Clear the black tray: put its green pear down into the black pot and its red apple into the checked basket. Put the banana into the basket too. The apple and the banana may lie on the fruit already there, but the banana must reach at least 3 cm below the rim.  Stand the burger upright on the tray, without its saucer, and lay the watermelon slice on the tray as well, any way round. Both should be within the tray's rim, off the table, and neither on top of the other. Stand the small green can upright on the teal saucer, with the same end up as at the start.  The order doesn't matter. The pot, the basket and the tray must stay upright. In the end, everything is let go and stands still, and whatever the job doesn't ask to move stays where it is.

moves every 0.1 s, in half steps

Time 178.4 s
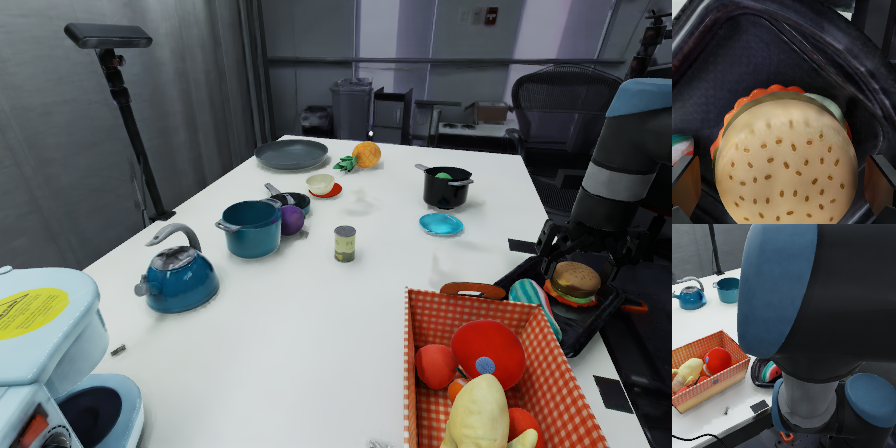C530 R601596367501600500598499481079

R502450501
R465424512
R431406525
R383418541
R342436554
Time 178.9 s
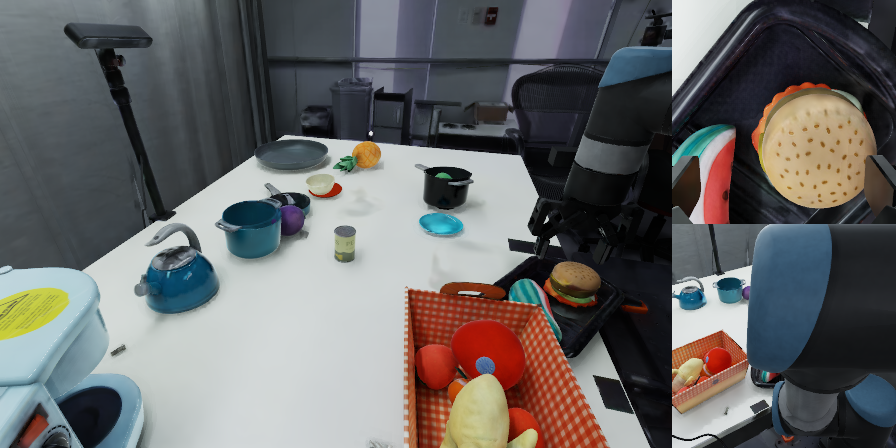C530 R594586370501600500598499481079

R315460565500498500495
R298478569500498500495
R288490571502500501493
R283498571
R281500573502500501495
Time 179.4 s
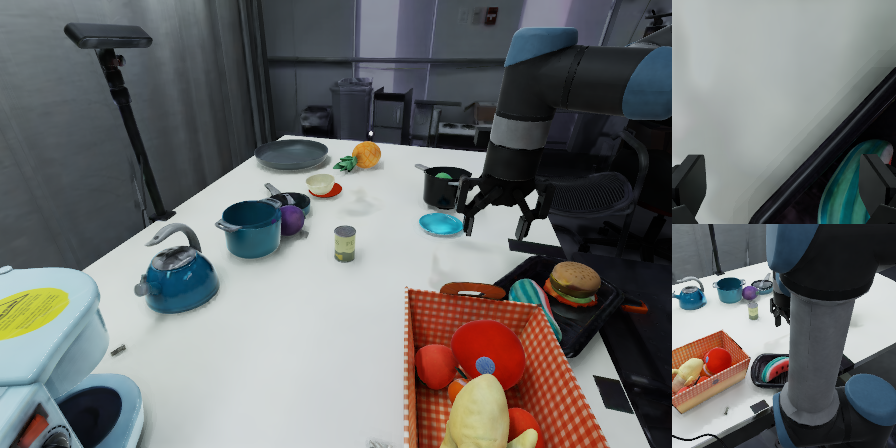C530 R565582380500600500598500482073

R281502573500500500495
R281502573500500500495
R281502573
R283502571
R285502571
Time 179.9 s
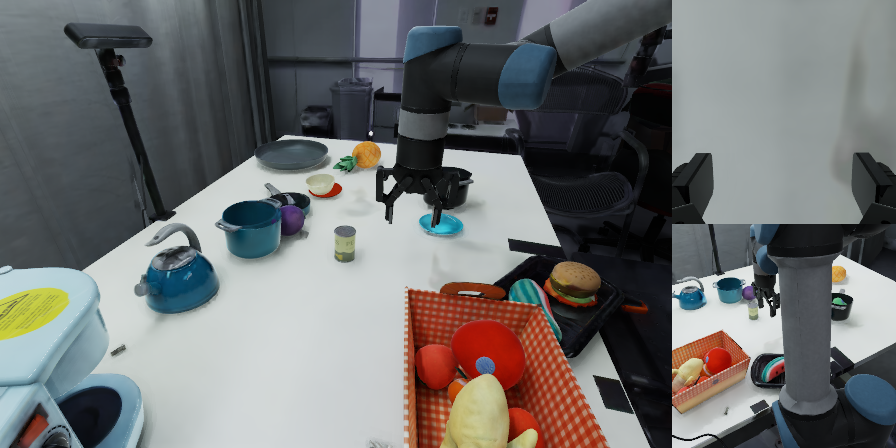C530 R532582392500600500598500482067

R308502564
R328502555
R368502542
R403502530
R439502519
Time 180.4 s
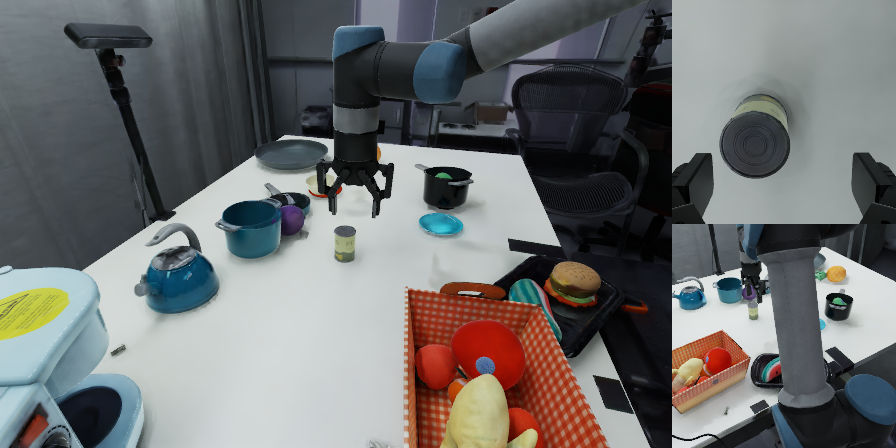C530 R508582400500600500598500482067

R464502511
R480502504
R489502501
R494502500
R496502499
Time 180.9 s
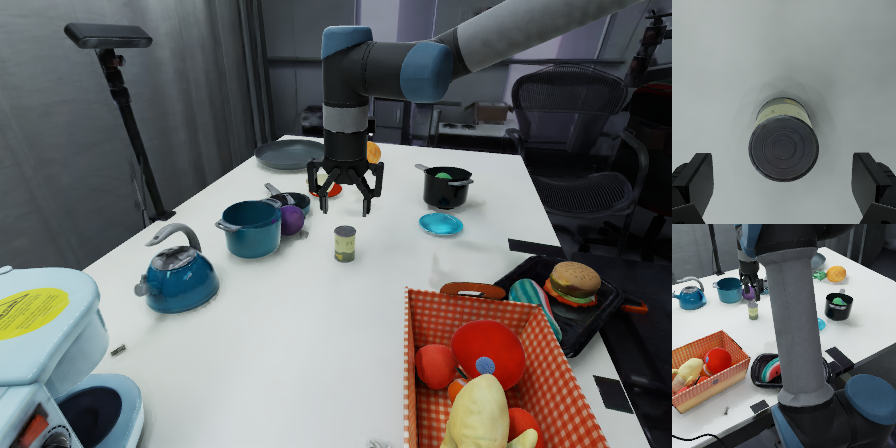C530 R505582401500600500598500482067

hold
hold
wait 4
R503522497
R504544495
R504568495
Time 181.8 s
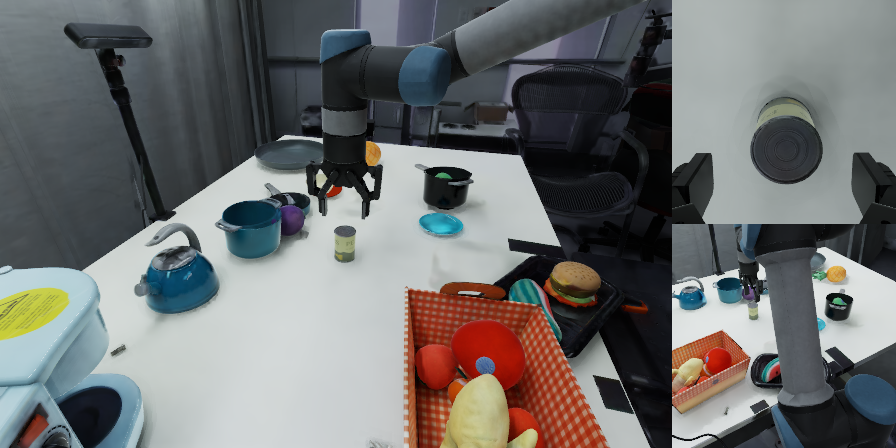C530 R505584401500600500598500482067

R504586495
R504582495
R504574495
R503558497
R503544497
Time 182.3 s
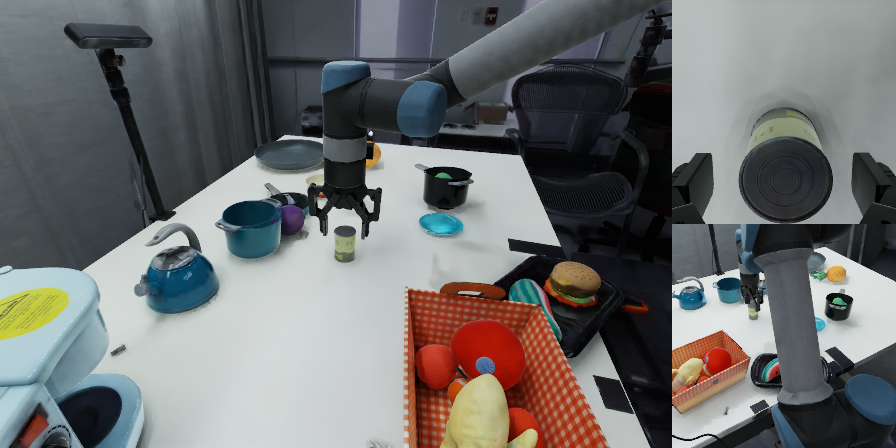C530 R505595400500600500598500482067

R503528497500500500485
R504516498500500500485
R504506498500500500479
R503500500500500500479
R503496500500500500460
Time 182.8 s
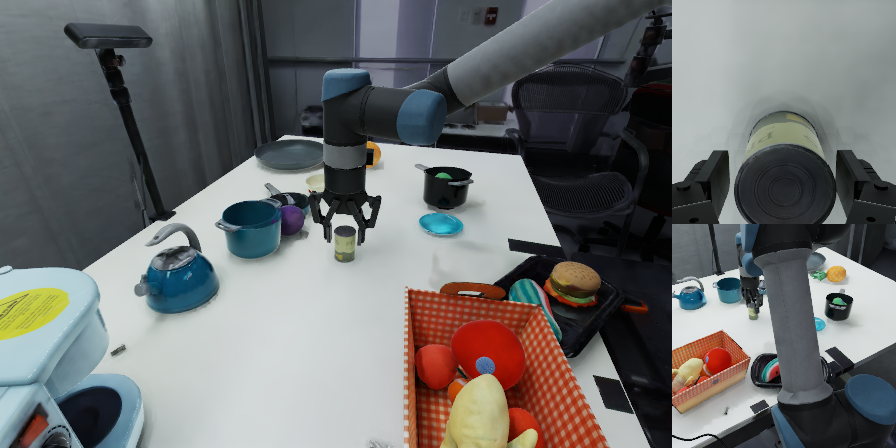C530 R505597400500600500598500482049

R503494500500500500460
R503490500500500500460
R501486498500500500460
R501464498500500500460
R500440500500500500460
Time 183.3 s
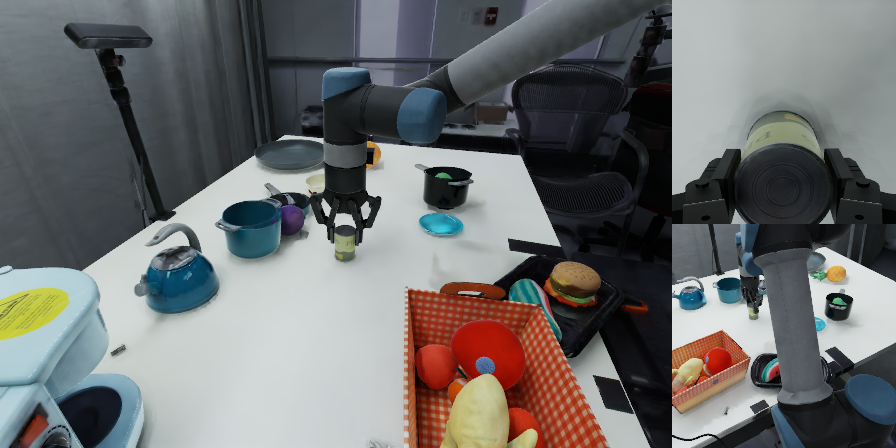C530 R505596400501600500598499482040

R500412500500500500460
R499390502
R499398502
R499410502
R500436500
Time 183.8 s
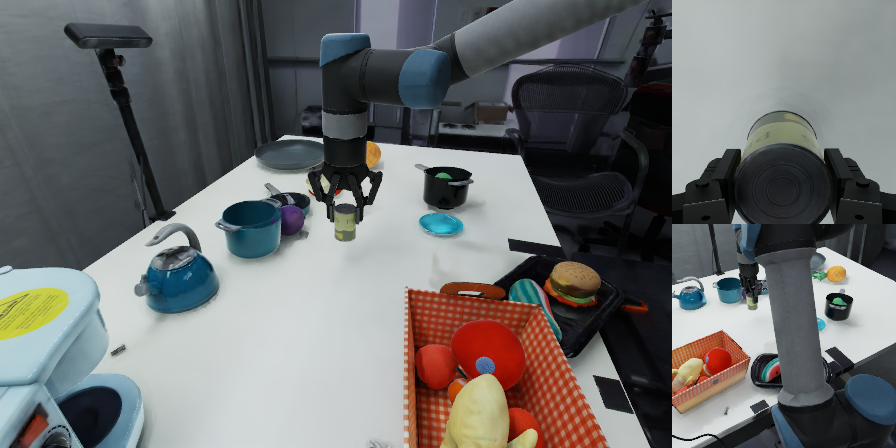C530 R505583400501600499598499482040

R500458500
R500472500
R499482502
R499486502
R499490502
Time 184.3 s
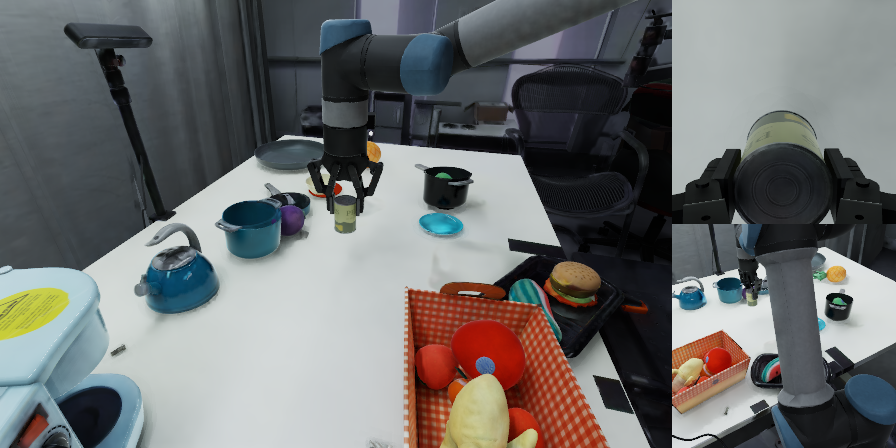C530 R505580400501600500598499482040

R500494500
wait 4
R502504501
R502504501
R502504501
R502504501
hold
hold
R518492510
R535480517
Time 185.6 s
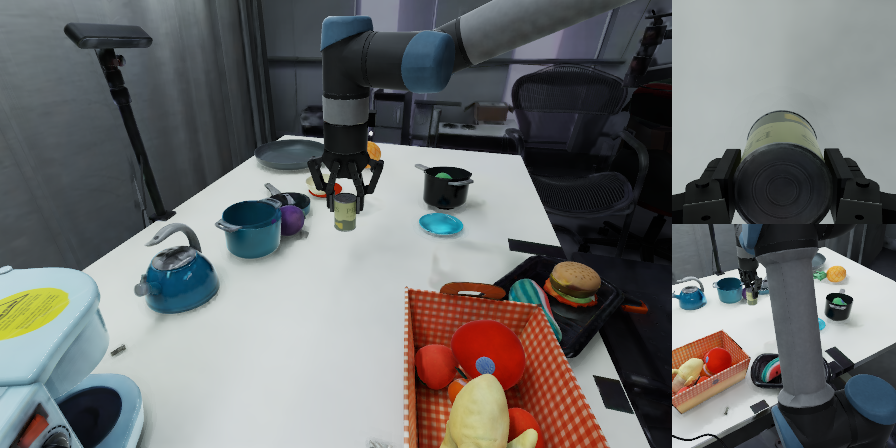C530 R506579400501600500598499482040

R577474540
R615472560
R649476578
R673480591
R687484598
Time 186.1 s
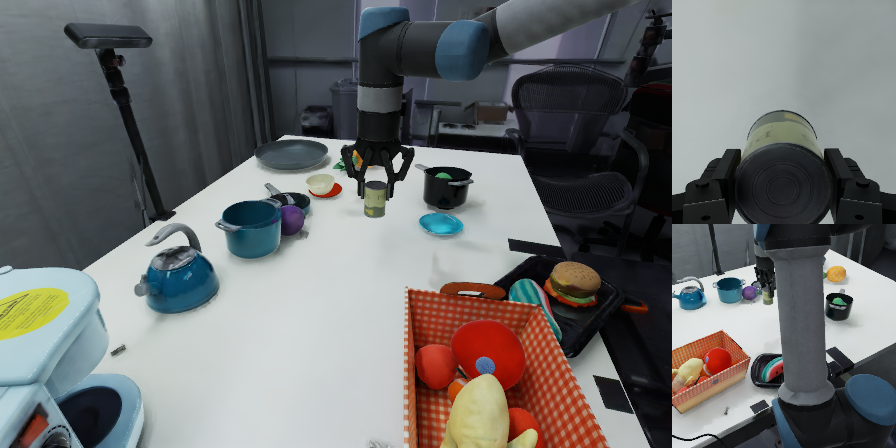C530 R523576409501600500598499482040

R696488600
R698502602
R698516602
R672554588
R647586574
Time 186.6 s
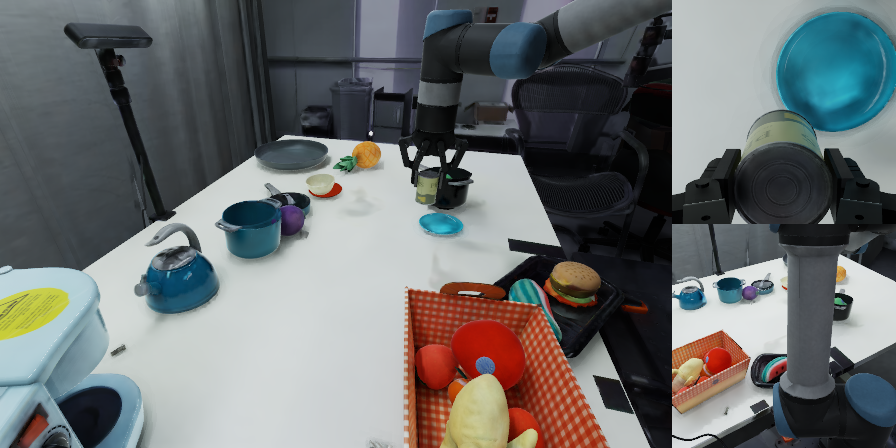C530 R552578424501600499598499482040

R602598551
R565602532
R537586519
R519570509
R509550505
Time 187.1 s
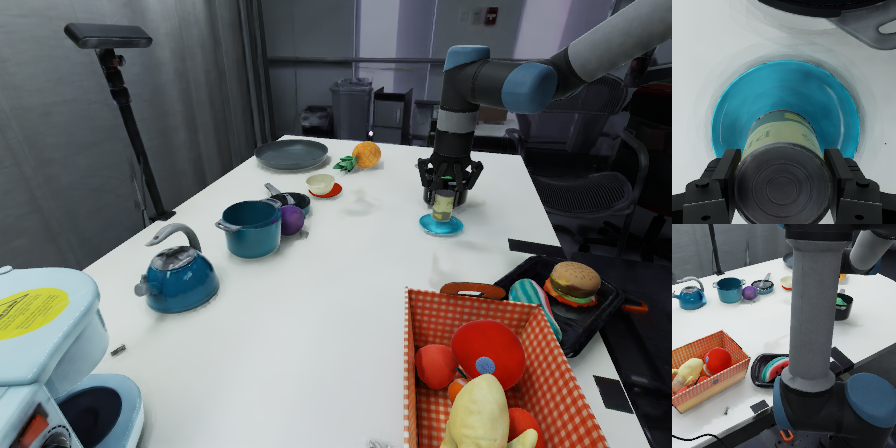C530 R562591429500600500598500482040

R506536502
R502522501
R502514501
R502508501500500500518
R502504501500500500518
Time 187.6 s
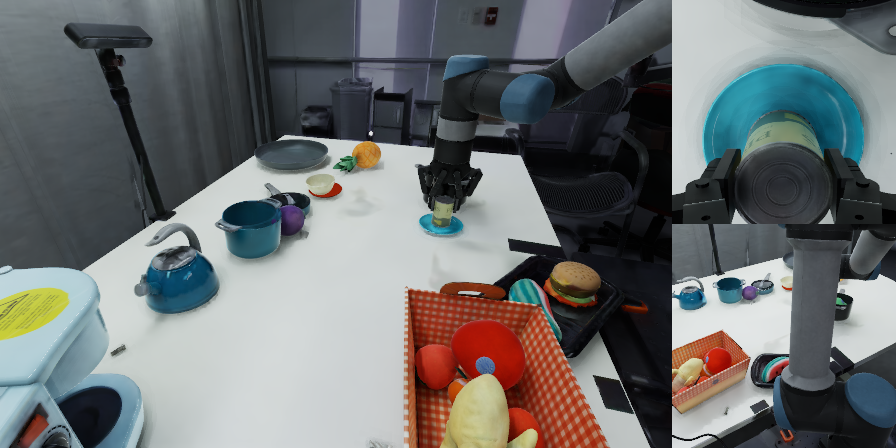C530 R562595430500600500598500482040

R502504501500500500518
R502502501500500500518
R502502501500500500514
hold
hold
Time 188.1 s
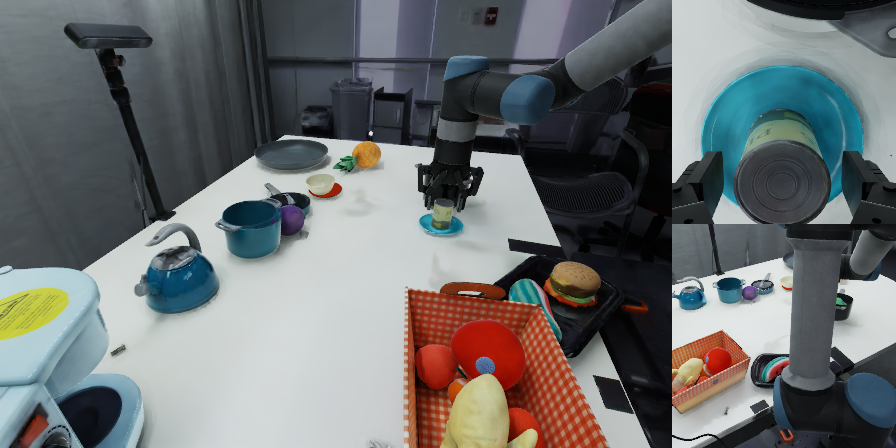C530 R562595430500600500598500482058

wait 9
R498474499
R498446499
R504396493
R506350487
R524326454502522501509
R540316423502544501509
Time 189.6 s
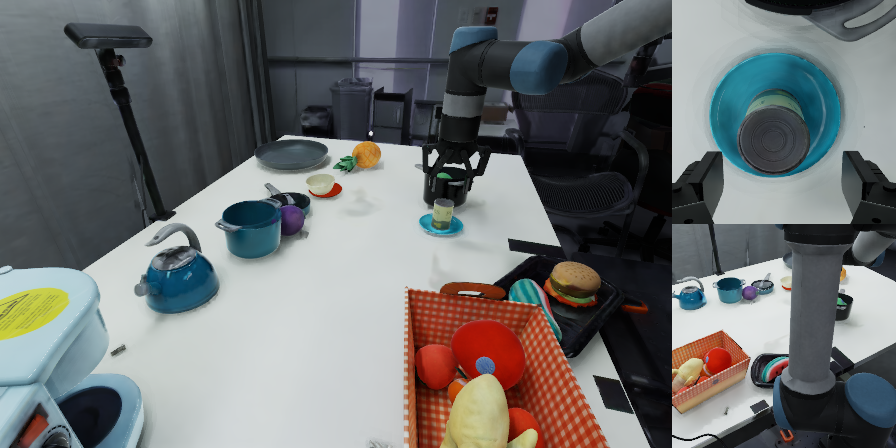C530 R564580427501600499598499479058

R560324388502566501519
R575338361502580501519
R577362355502580501517
R576382360500576500516
R560412388500560500509
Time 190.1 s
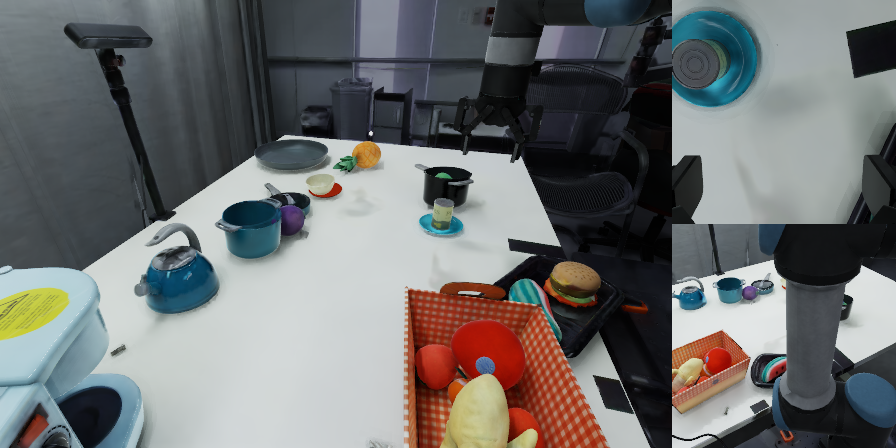C530 R574557409500600500583500445080

R546434413500546500508
R530458444500528500500
R516476466500516500500
R509486481500508500500
R504492490
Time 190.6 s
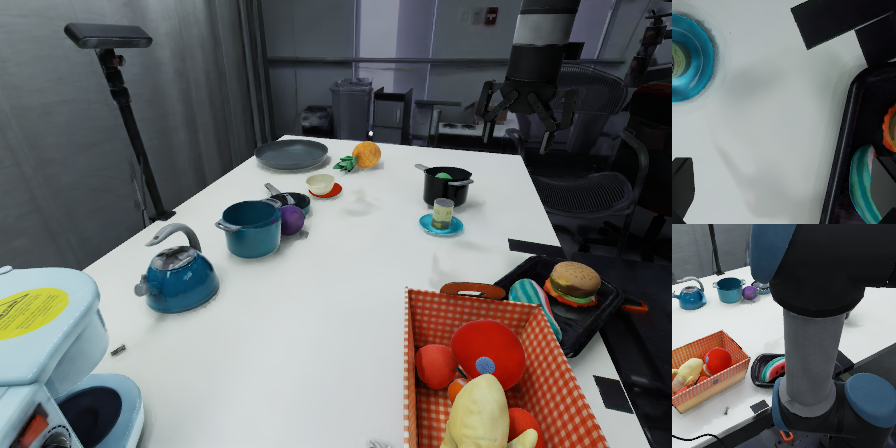C530 R578551401500600500574499432085

R501496493
R500496494
R500498497
hold
hold
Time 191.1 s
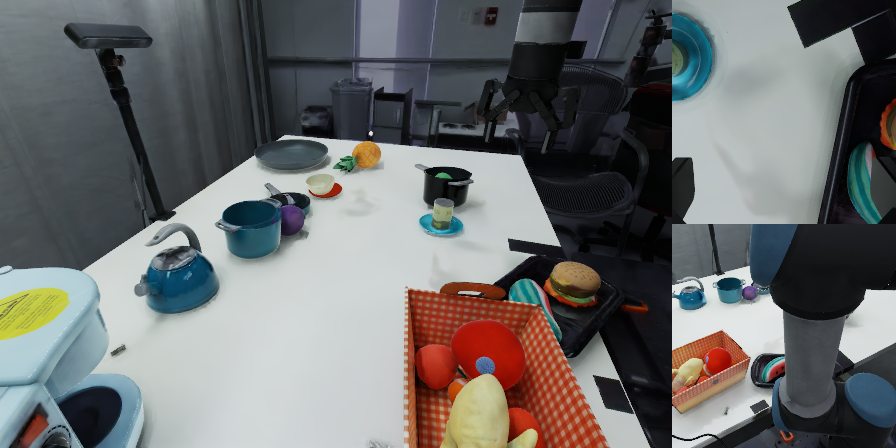C530 R579550400500600500573499432085

hold
hold
hold
hold
hold
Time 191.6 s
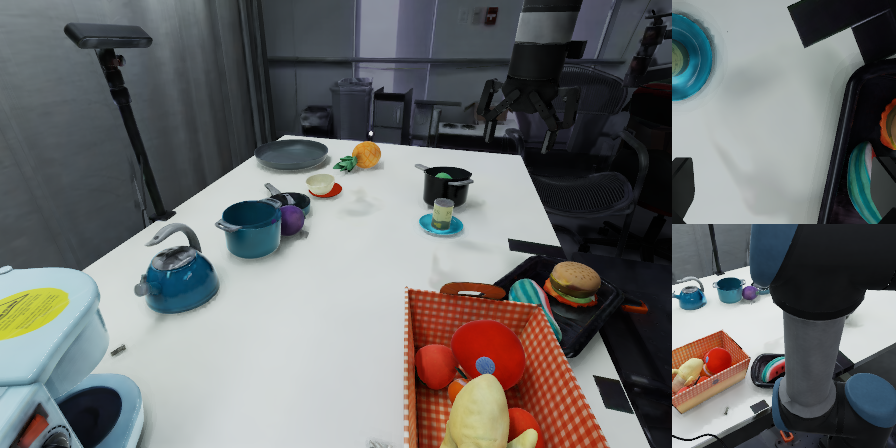C530 R579550400500600500573499432085

hold
hold
hold
hold
hold
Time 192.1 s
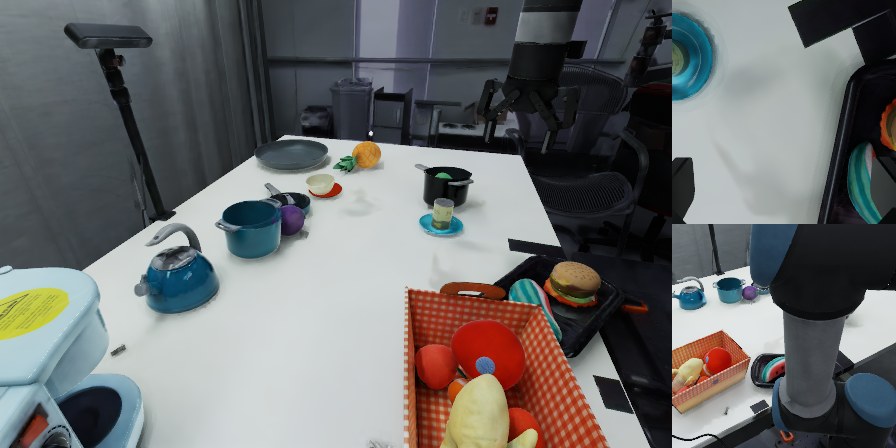C530 R578550400500600500573500432085

done
